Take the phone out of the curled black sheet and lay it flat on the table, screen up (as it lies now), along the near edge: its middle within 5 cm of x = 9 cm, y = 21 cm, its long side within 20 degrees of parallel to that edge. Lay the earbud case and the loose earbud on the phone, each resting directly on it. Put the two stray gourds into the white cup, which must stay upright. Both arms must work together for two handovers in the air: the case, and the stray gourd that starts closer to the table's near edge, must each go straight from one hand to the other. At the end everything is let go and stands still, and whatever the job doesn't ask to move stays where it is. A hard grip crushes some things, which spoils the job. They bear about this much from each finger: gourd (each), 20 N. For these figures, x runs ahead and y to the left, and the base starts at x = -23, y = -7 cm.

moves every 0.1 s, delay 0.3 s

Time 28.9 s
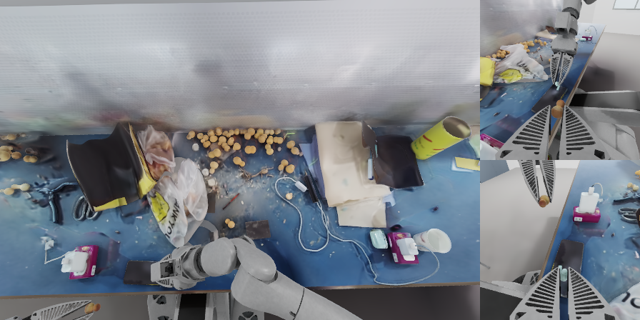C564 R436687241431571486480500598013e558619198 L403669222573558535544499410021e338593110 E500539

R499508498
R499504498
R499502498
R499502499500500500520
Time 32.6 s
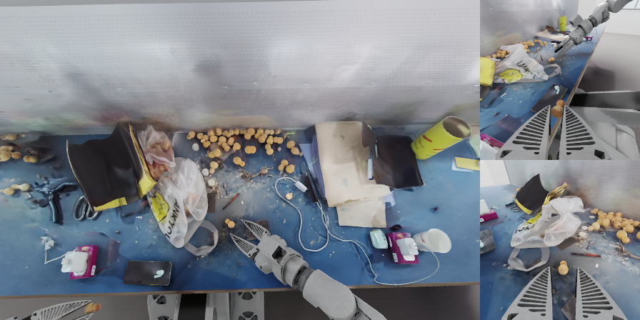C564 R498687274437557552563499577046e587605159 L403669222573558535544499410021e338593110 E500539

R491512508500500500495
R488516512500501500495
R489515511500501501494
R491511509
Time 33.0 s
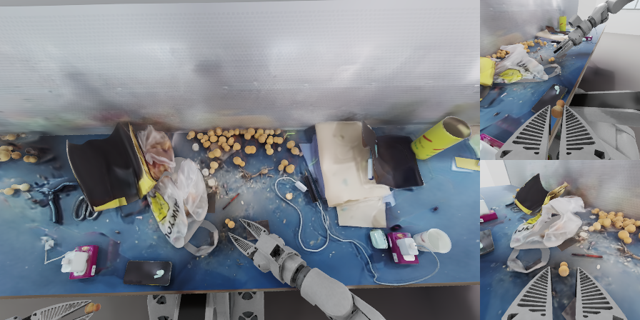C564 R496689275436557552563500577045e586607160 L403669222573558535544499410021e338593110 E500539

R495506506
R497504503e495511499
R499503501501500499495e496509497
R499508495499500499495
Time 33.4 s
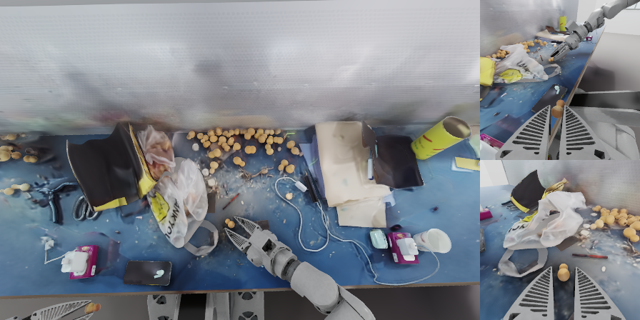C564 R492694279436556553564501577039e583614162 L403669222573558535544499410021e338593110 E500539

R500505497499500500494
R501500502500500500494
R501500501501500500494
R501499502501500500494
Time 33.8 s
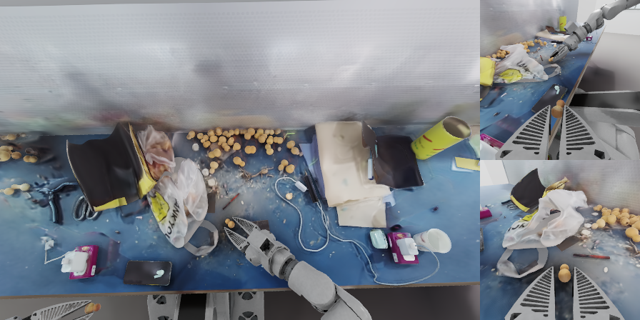C564 R492695279436556553564500577033e582616162 L403669222573558535544499410021e338593110 E500539

R501499501500500500494
R501499502
R500496501e499503497
R500491500e500502496
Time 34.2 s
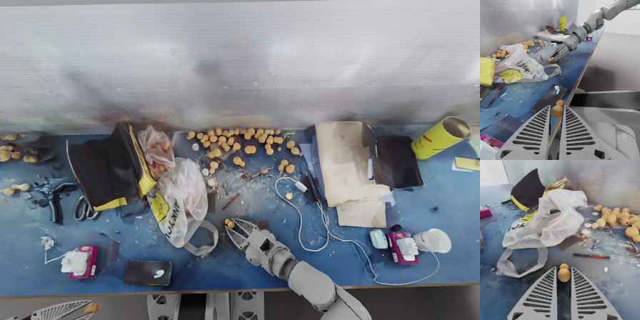C564 R492695279436556553564500577023e582617162 L403669222573558535544499410021e338593110 E500539

R498492493
R499487493
R501484498
R502486500
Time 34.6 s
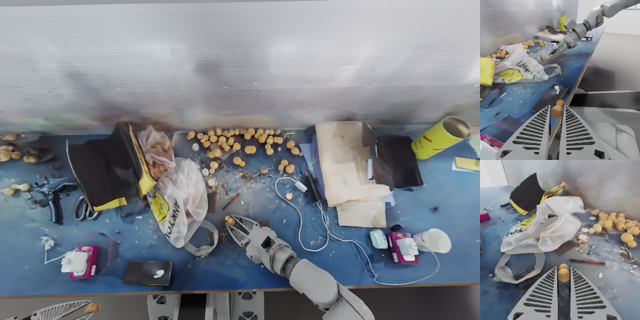C564 R492691281436555553564499577021e582617162 L403669222573558535544499410021e338593110 E500539

R501492501
R501498501e499503498
Re499504497
R499506495
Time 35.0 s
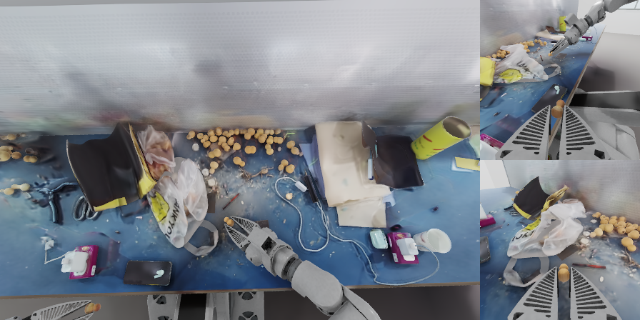C564 R491685279436556552563500577021e584614161 L403669222573558535544499410021e338593110 E500539

R500505496
R500503497
hold
hold
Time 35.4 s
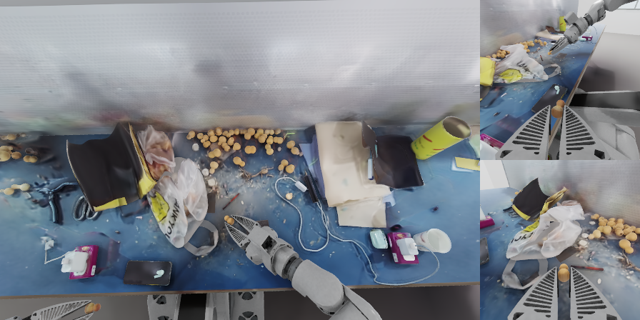C564 R492684280436556553564500577021e583614161 L403669222573558535544499410021e338593110 E500539

hold
hold
hold
hold
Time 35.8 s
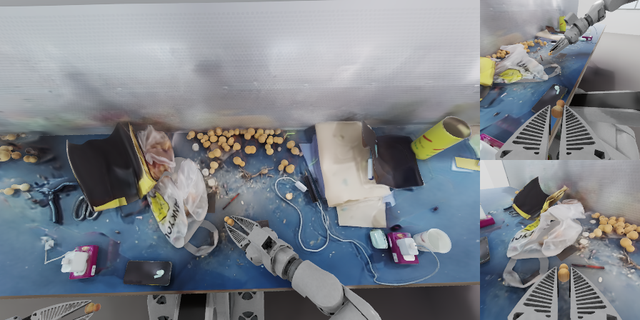C564 R492685279436556553564500577021e584614161 L403669222573558535544499410021e338593110 E500539

R510498502500502500500
R521496504499503500500
R541492509498505499500 L501500501
R558488512498507499500 L502499501
R568487513498508499500e508480491 L513497505503502499500
R572488513497508498500e506483492 L524495508506504497500
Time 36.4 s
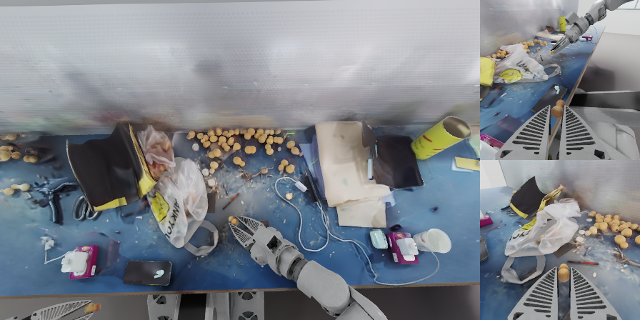C564 R497684280438557553566501575021e585611160 L403669222573558535544499410021e338593110 E500539

R571501504494508498500 L536491513510506496500
R572497506494508499500 L542489517511507496500e496502524
R571498505494508499500 L545487518512507496500e496501530
R571496508495509499500 L546488518512508496500
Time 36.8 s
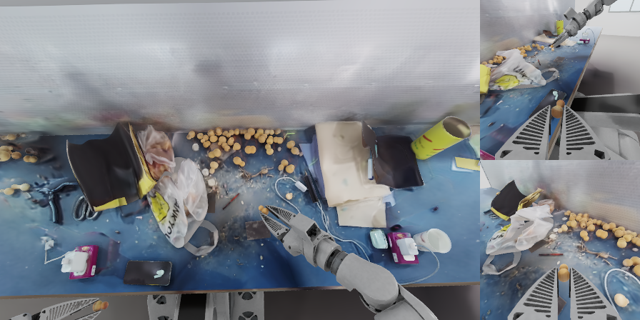C564 R523677288444559558573502568021e588603158 L409669224576554536541503409021e337594113 E500539

R570492507496509499500 L545487519513508496500
R569489505496509499500e497509505 L544485521514507496500
R567489497496510498500e498504500 L544485521513507496500
R562500485494511500500 L544483523514508496500e506527532
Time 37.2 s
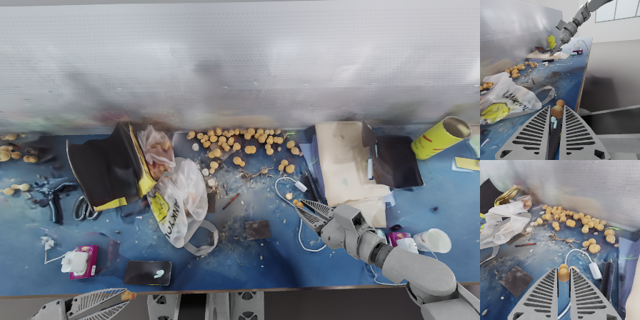C564 R551674291452565559580506559021e588602158 L428666230583544535532514406021e336596124 E500539

R562507477493511499500 L541481526515507497500e510538527
R564498480494511498500 L543478528514506495500
R562504476493511499500 L541483524513506495500
R563501478494511499500 L539486523513506495500
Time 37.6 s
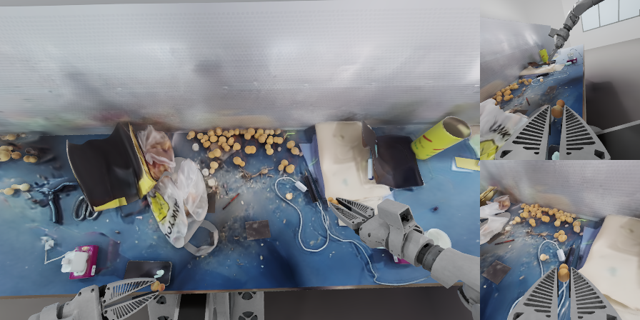C564 R578669291461568562588507547021e588601158 L447664236588535531522528407021e337604138 E500539

R563497480495511498500 L539489521512506495500
R563493483495511498500e497506513 L539490520511506495500
R560492484495512499500e496508519 L539491519510506495500
R555486490498513500500 L540492517510506495500
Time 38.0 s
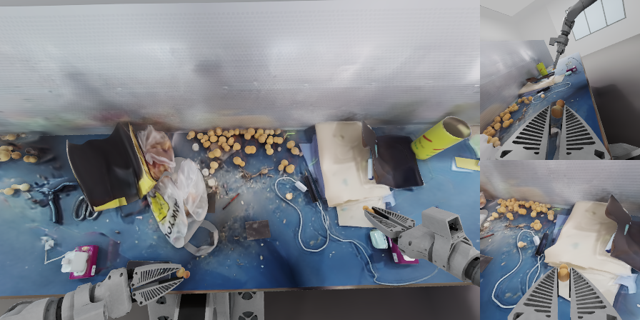C564 R604669283472575561594508533021e588599159 L463662244593525528516542411021e343619149 E500539

R549489488496515499500 L540492517511506495500
R544494485494517498500 L540493516511506495500
R540496484493519498500e496502517 L540493516510506495500
R539501481492519498500e494505521 L541494516510506495500
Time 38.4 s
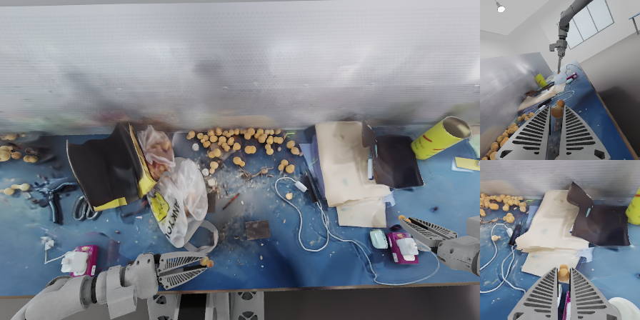C564 R628668276485581557599507516021e587601164 L478661250596517523511553416021e354631161 E500539

R531503485493519499500 L539493515510506495500
R532500486494518498500 L538492515509506496500
R524498491496513499500 L528493512507504497500
R516497496498509500500 L519493509505502497500
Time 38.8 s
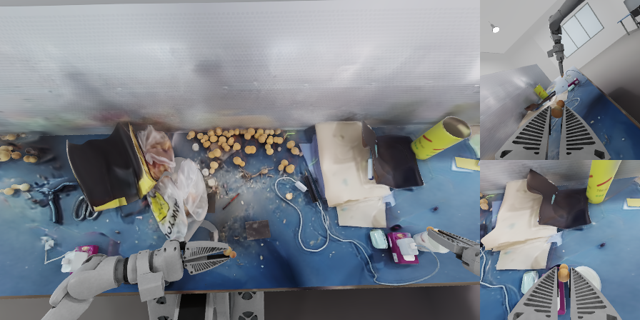C564 R644668268501587550600504492021e585601170 L492662255598510517507563422021e366636173 E500539

R506496502500504500500 L510496504503501498500
R500497504 L505497501
L502499500
hold
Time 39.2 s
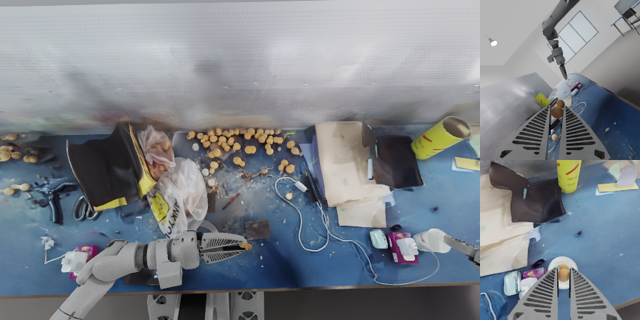C564 R655669263512590542596500472021e583599179 L503660260599504512505570429021e378636185 E500539

hold
hold
hold
hold
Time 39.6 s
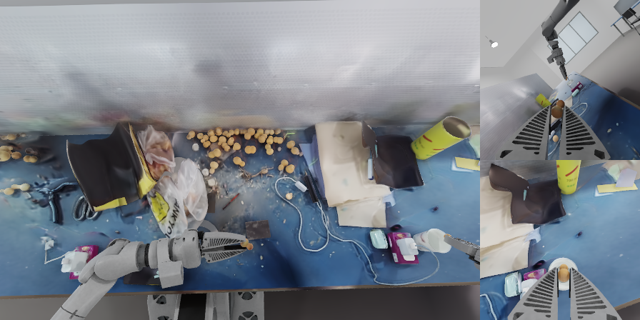C564 R655669263513590542596500472021e583599179 L504660261599504512506570429021e379636185 E500539

hold
R500503501
R500507502
R501515504
R502521505
R502522504
R501521503
R501516502
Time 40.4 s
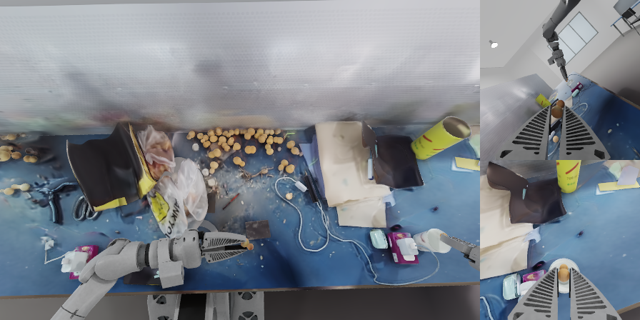C564 R655673264512590542596500471021e582600181 L504660261599504511505571429021e379636186 E500539

R501513501
R502509499
R502507499
R502504499
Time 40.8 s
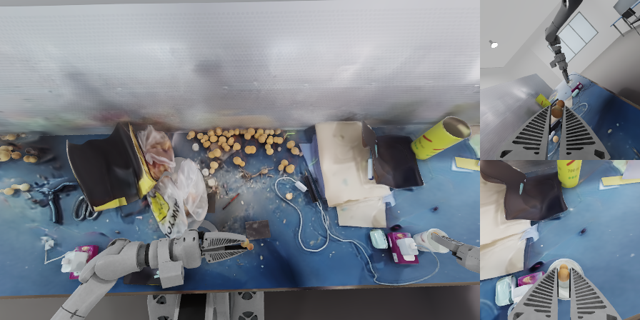C564 R655679266512590542596501471021e580603183 L504660261599504511505571429021e379636186 E500539

R502503499
R502501499499500499505
R502501499499500499505
R502501498
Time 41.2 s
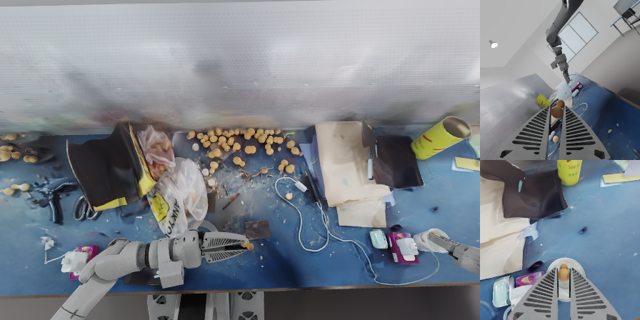C564 R655681266512590542596501471021e579604183 L504660261599504511505571429021e379636186 E500539

R501502498
hold
hold
hold
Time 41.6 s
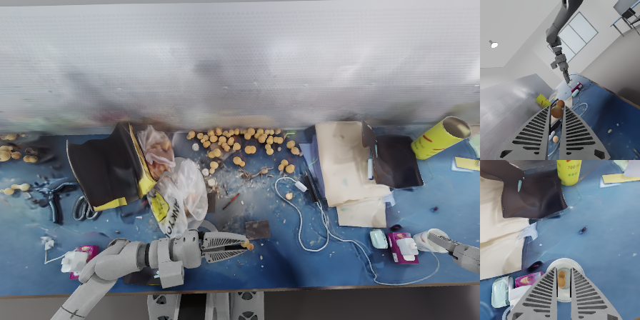C564 R655681266512590542596500471024e579604184 L504660261599504511505571429021e379636186 E500539

R501496499
R500491499
R499479501
R498471502
R490471507502498503500
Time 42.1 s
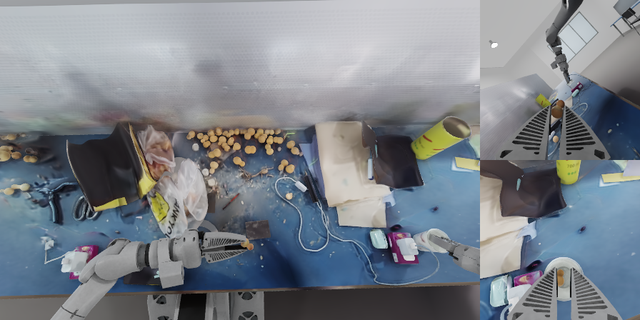C564 R655681265513590541596499471024e579603183 L504660261599504511505571429021e379636186 E500539

R480473512503496506500
R466479520505494509508
R455483526506493511508
R447488525506492512508
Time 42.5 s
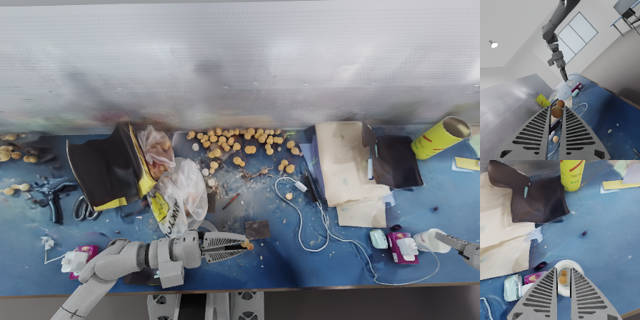C564 R652672266509590542596502474024e581600183 L504660261599504511505571429021e379636186 E500539

R443489526506491513505
R441493519505491513500e499506497 L500500500500501501500
R437492517505492512500 L499500499
R435496511504492512500 L498500498501502502500
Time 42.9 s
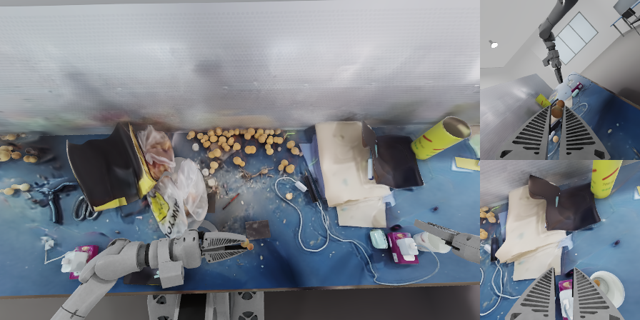C564 R633666275491587548597519485033e581599183 L504660261599504511505571429021e379636186 E500539

R437500506502492511500 L498501496501503503500
R437499507503492511500 L498499495502504504500
R434497509504492511500 L498499495502504504500
R435500503503491511500 L497500496502504504500
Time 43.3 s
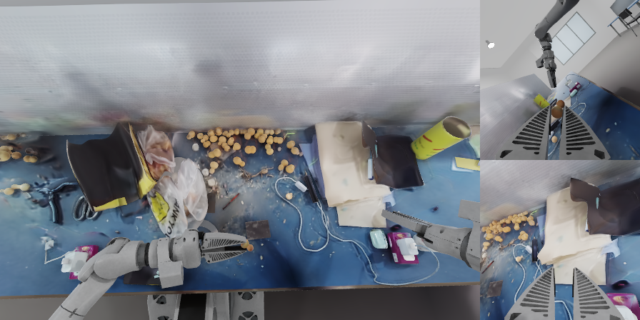C564 R610662281472581552594535497034e581601181 L504660260599505510503571430021e379635186 E500539

R436501498503491512500 L497501495503504504500
R438500486504491513500e503514474 L497500495503504504500
R440503474504491513500e505515463 L497500494503505504500
R449509463503491510500 L497499495502504504500
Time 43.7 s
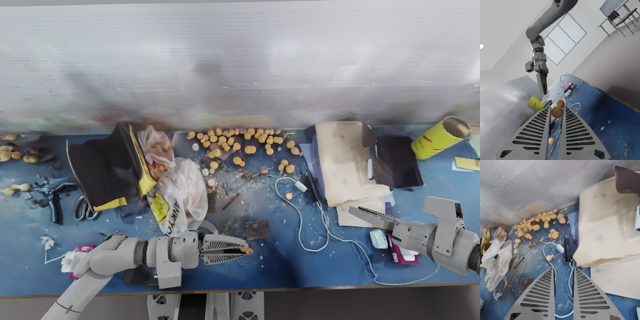C564 R581659284452571551586550511034e581608176 L503660257599511504495573432021e378633188 E500539

R446511458502491511500 L497499496502503504500
R443512456502490513500 L498500497502503503500
R442509457503490514500
R443504461504491513500e495515461
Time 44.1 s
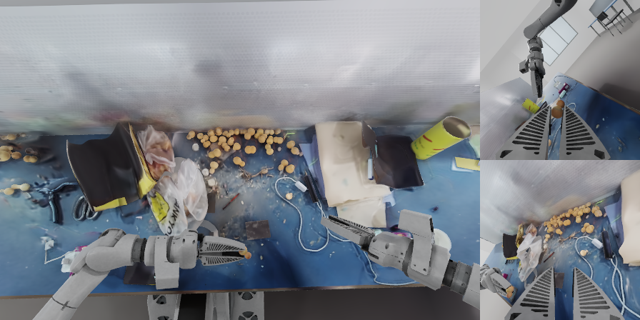C564 R558656274434557549573563526034e582614164 L502660255599516499487575435021e377631190 E500539

R444502463505491513500e495512463
R452506471504491512500
R454502480504492512500
R460499492505493511500
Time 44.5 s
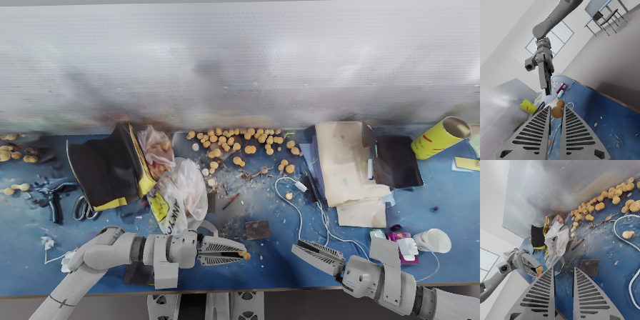C564 R536657257418541541556574538034e580623150 L502660255598518498485575436021e377630191 E500539

R464498498505493511500
R477496504505496507500
R487493506504498504500e500500505
R493495503502499503500e503496502
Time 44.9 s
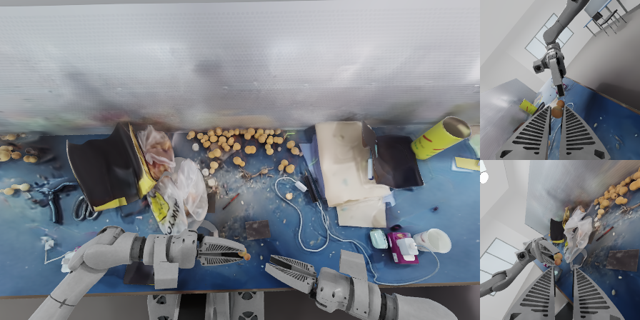C564 R518661248409525532538580546034e577628145 L502660255598518497484575436021e377629191 E500539

R500497503
R502498502
R501497502
R500497502
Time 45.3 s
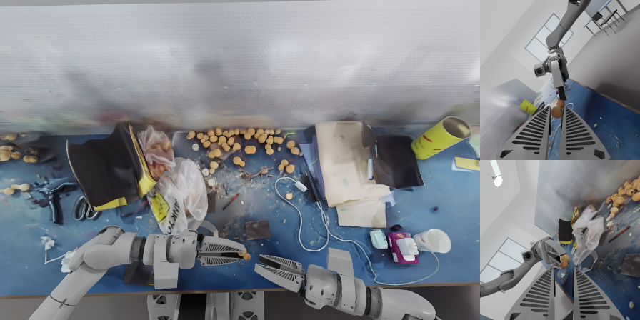C564 R512660249406519530532581550034e576629146 L502660255598518497484575436021e377629191 E500539

R500497502
R500498501
hold
hold
hold
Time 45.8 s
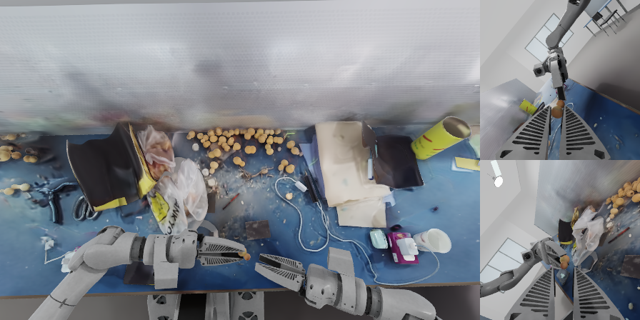C564 R512659249406519530532580550034e576629146 L502660255598518497484575436021e377629191 E500539

R497500502
R493501503500500502500
R487503506500501504500
R485503508500502505500
R487502507500502504500
R489501506
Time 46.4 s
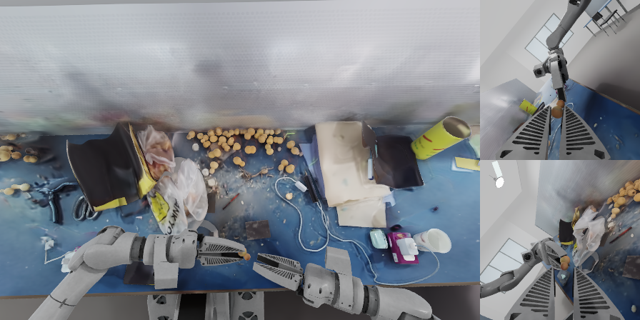C564 R510660250406517530531581550034e575630147 L502660255598518497484575436021e377629191 E500539

R492500504e502498501
R495499502e504496501
R499501501500500499495
R499502500500500500495
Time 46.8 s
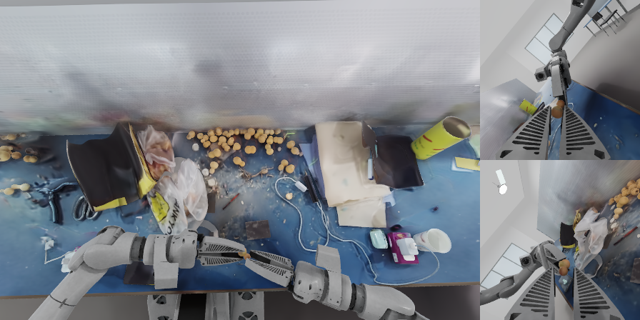C564 R505661252406513532528583549034e572634147 L502660255598518497484575436021e377629191 E500539

R499502500500500500494
R499501500500500500494
R499501500500500500494
R500501500500500500494
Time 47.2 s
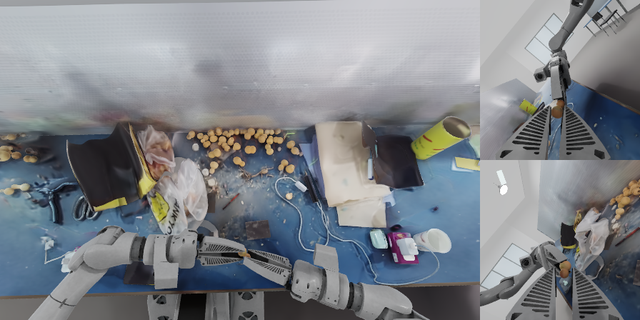C564 R505661252406513532528583549029e573633147 L502660255598518497484575436021e377629191 E500539

R500501500500500500494
R500500500500500500494e503496500
Re503496500
hold
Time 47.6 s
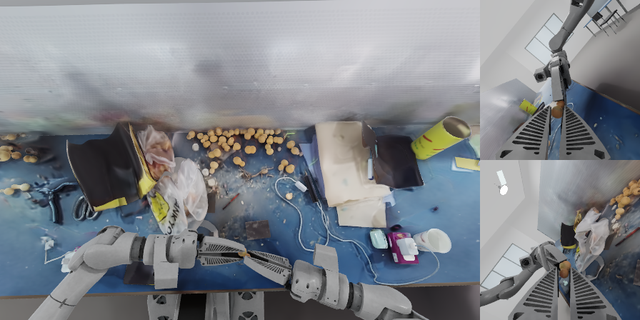C564 R505661252406512532528583549019e573633147 L502660255598518497484575436021e377629191 E500539

hold
hold
L500500500500500500515
L500500500500500500515
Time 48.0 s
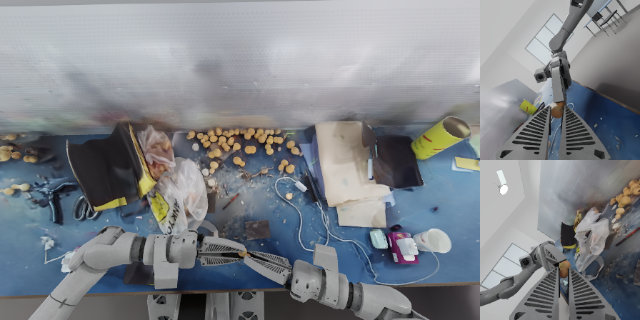C564 R504661252406513532528583549015e573632147 L502660255598518497484575436021e377629191 E500539

L500500500500500500508
hold
L499500500
hold
R503500499 L496499500
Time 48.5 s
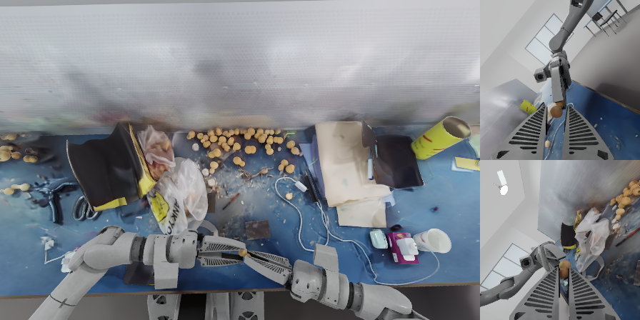C564 R505660252406512532528583549015e574632147 L502660255598518497484575436035e377629191 E500539

R506500497 L493498500
R516498497500500499500 L487495501
R525497498500501498500e512485498 L482494501
R537498506498504494500e515479501 L481495501
R545499513496505490500 L482495501
R551501520494507487500 L488497501
